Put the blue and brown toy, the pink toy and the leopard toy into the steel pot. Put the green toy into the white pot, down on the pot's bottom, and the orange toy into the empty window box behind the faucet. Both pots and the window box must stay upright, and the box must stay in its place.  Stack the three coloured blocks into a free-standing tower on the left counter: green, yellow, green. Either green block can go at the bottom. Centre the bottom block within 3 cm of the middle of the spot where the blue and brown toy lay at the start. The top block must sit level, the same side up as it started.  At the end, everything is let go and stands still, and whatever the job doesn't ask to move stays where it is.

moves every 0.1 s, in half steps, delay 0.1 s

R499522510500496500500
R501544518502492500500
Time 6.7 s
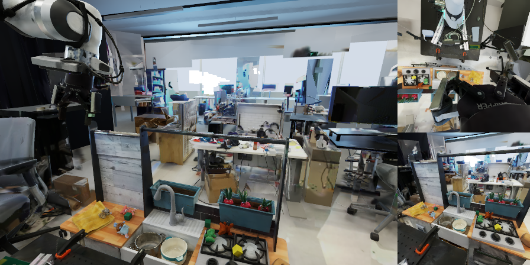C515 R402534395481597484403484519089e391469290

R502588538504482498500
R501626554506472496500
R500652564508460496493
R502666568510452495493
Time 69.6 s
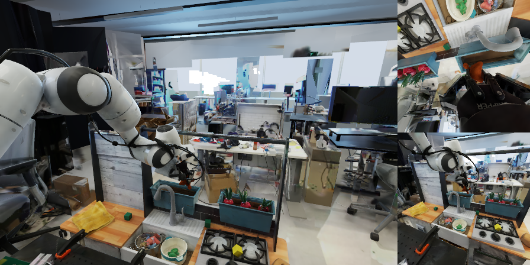C515 R483626473520591538414498551038e421507366

R501510524500506500490
R505504512500506500490
R506500506
R504496502
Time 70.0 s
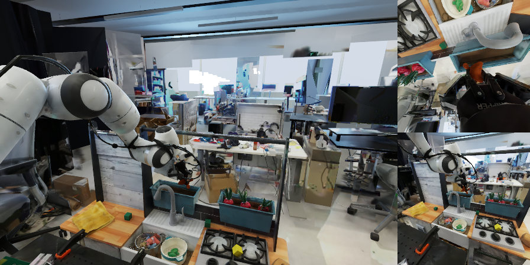C515 R482628476520591537414498551037e420510369

R500496502
R500496502
hold
hold
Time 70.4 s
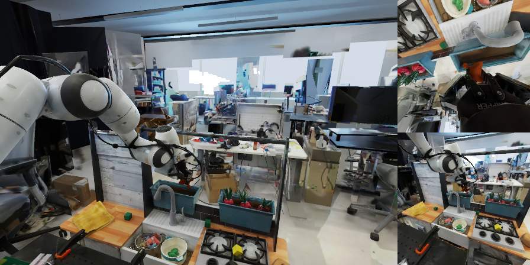C515 R483628477521591537415498552037e420510369

hold
hold
hold
hold
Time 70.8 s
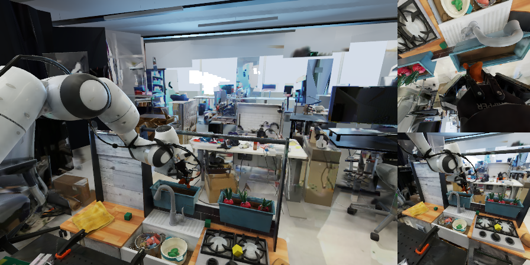C515 R483628477521591537415498553037e419511369

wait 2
R501522514
R504544528
R506568528
R507584526
R505578520
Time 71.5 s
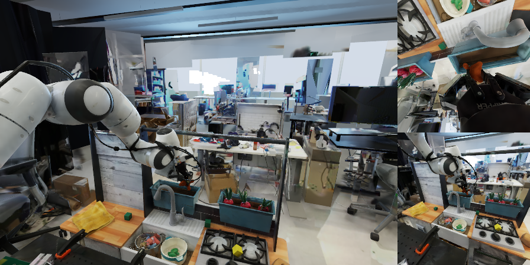C515 R483635478521591535415499553037e420516372

R505566518
R505544516506500498490
R503528512508500498490
R503512512508500498490
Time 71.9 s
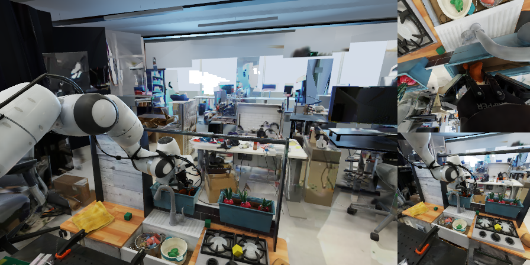C515 R483644479521592534415500553037e421522374

R503504510508502498490
R503498512508502500526
R501496510508502500526
R501496510508500500526
